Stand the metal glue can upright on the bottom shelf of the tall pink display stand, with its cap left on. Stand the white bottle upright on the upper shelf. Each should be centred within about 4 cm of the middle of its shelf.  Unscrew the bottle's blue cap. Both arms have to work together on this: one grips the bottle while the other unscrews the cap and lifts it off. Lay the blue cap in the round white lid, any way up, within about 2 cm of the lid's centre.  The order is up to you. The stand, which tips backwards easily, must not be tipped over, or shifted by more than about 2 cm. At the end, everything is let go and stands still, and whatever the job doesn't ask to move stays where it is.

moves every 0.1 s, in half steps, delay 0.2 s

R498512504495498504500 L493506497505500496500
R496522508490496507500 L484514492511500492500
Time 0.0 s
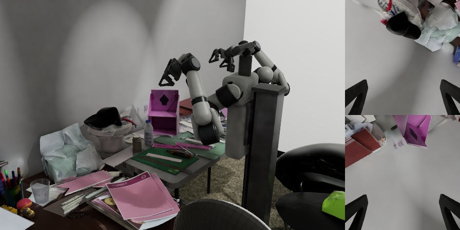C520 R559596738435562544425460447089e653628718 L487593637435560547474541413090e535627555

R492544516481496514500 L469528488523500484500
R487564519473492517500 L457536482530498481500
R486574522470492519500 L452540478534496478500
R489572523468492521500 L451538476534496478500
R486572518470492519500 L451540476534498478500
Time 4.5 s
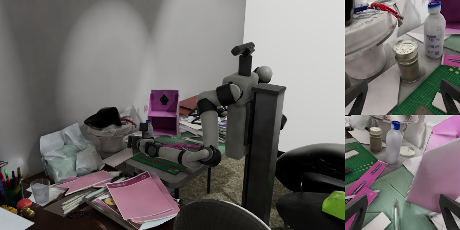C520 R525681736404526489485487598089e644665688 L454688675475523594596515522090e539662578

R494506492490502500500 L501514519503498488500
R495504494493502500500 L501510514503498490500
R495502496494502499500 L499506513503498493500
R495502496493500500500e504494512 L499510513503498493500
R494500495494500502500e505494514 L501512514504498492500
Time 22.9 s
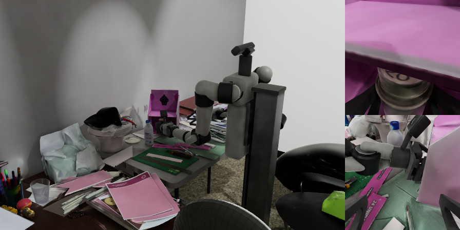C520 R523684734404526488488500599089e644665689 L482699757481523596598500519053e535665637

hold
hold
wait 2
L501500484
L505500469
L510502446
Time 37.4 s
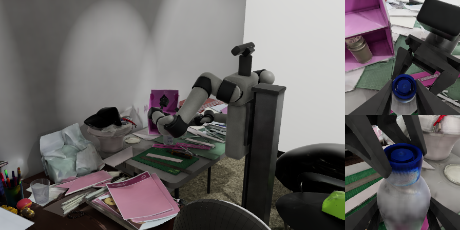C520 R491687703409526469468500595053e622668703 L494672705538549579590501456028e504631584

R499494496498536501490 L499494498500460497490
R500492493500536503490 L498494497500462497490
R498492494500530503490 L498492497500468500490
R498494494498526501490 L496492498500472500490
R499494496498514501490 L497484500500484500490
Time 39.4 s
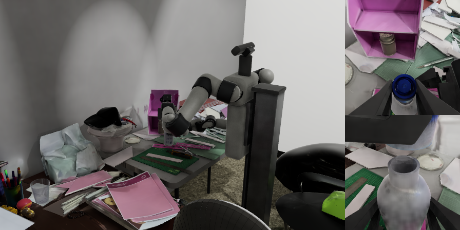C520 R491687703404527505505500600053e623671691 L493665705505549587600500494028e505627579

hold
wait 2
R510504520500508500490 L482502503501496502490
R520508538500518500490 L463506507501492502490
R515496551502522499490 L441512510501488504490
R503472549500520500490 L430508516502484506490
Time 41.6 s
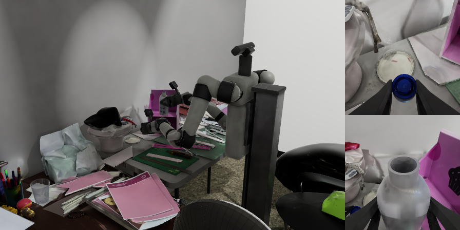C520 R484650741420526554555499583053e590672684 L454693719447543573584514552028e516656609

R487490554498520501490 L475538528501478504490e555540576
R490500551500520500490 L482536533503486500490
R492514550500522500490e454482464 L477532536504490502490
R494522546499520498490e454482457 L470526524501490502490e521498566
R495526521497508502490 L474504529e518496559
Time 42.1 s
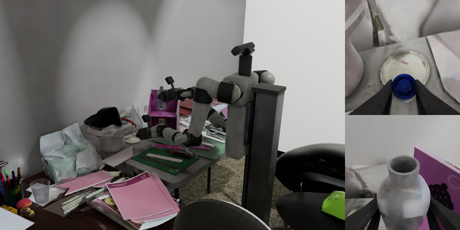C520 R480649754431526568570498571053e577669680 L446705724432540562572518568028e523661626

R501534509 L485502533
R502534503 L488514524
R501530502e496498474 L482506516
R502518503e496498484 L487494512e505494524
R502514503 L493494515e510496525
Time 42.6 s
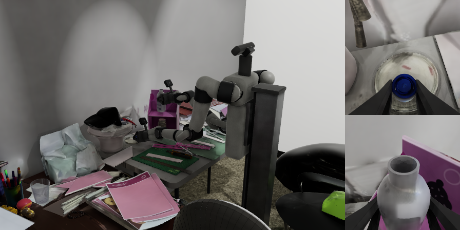C520 R480655757433526570572500569053e574667675 L440708728430539560569518570028e525659638

R501508502e502502503 L498498511e509498516
R502510503 L500506507
R504508505e505502511 L500502503e502498506
R502510503 L495502506
R502508503e507504513 L495500506e501494512
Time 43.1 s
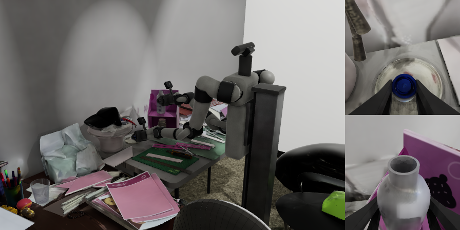C520 R479657756433526569572501569053e574667673 L439708730430538560570517570028e525657641

R502506503e507504517 L498498504e501498509
R504508505 L497500507
R504508505e507502513 L496500505e498494511
R502512503 L493504507
R504510505 L491500511
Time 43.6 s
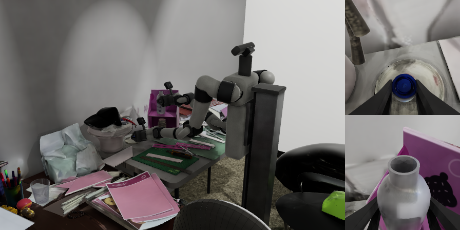C520 R479658756433526569572501569053e576668676 L438709730430539560569518570028e524656643

R502508503 L495498511
R502506503 L500492510
R504506505 L499494506
R504506505 L500496503
R504506505 L500496503
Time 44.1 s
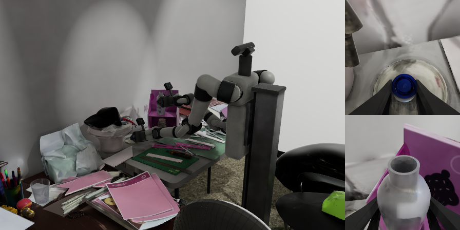C520 R479658756433526569572501569053e576668676 L437709731430539560569517570028e523654646

R501504502 L500496503
hold
hold
hold
hold
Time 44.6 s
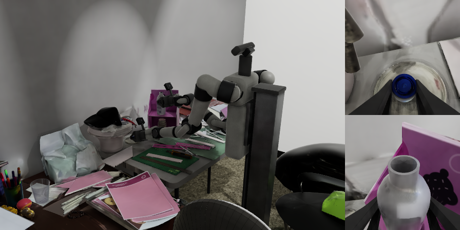C520 R480659757433527570572501569053e576668677 L437709732430538561570518569028e523654646

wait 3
R500500500500500500517 L500502500500500500518
R500500500500500500517 L500502500500500500518
R500500500500500500516 L500502500500500500517
L500504497
hold
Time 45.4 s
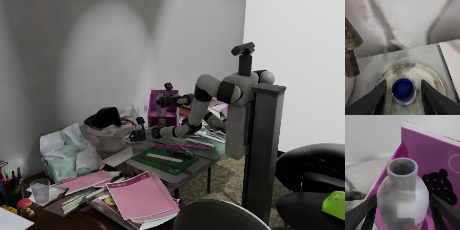C520 R480659757433526570572501569068e576668677 L437708732430538561570518569045e524654645

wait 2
R500488497498498497500 L508494494
R502474496496498495500 L517492486
R511448487495492494500 L537488469
R515426477494486495500e484490504 L553494450
R514440482496488495500e483490497 L540500456e559552455
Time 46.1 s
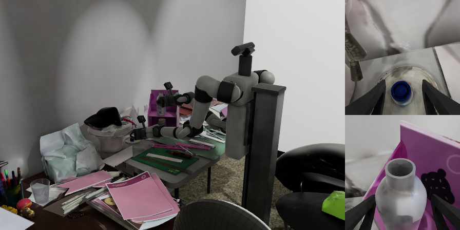C520 R481656756433532567571500570068e575668678 L440704731431537562571518568045e527659641

R516458481495490496500 L538504463e559540472
R520464476495488496500 L543496474
R522458476498488497500 L547484483
R517464483499490496500 L536490482
R513474483498492497500 L528498480e539516489
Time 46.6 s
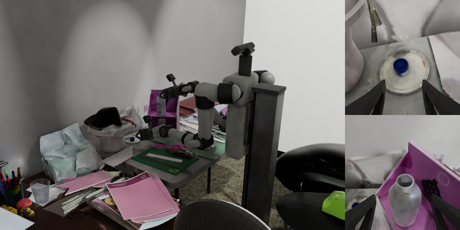C520 R485645751428537558563500577068e574667680 L450701724431537562570517569045e539669631

R507482490 L518500487e536512502
R506484491500496500500 L518500494
R505488489499494498500 L513496491
R506484488 L514492492
R506484491500496500500 L514496492
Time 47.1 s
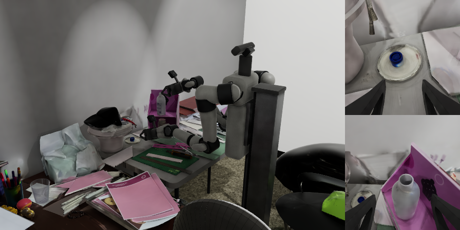C520 R487641749427540555560500580068e574666684 L454700721430538561570517569045e545671628

R505488489499494498500 L515498494e527506503
R506488491 L514498492e531506505
R505488494 L515500497
R502494496 L506498498
R499496496
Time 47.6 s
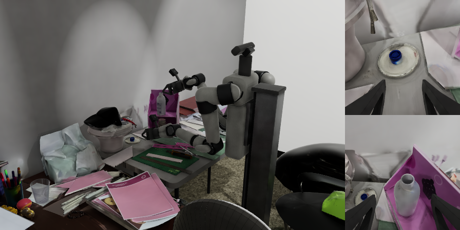C520 R489639747426541553558500581068e574666686 L458699719430538561570518569045e549672628

R499498496
R499498496
R499498496
R499498496
R499498496
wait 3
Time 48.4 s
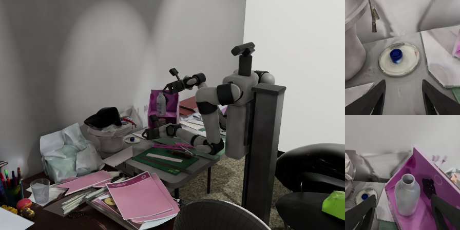C520 R489638747425541552558500582068e574666686 L458699719430538561570518569045e550673627

hold
hold
hold
hold
hold
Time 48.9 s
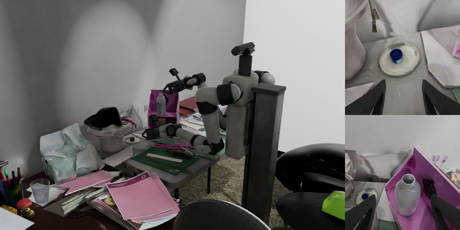C520 R489638747425541552557500582069e574666686 L458699719430538561570518569045e550673627

hold
hold
hold
hold
hold
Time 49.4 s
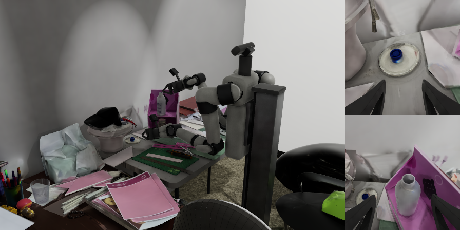C520 R489638747425541552557500582069e574666686 L458699719430538561570518569045e550673627

hold
hold
hold
hold
hold
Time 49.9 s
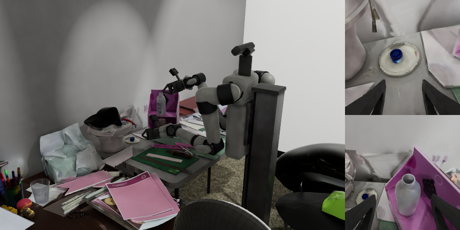C520 R489638747425541552557500582069e574666686 L458699719430538561570518569045e550673627

done
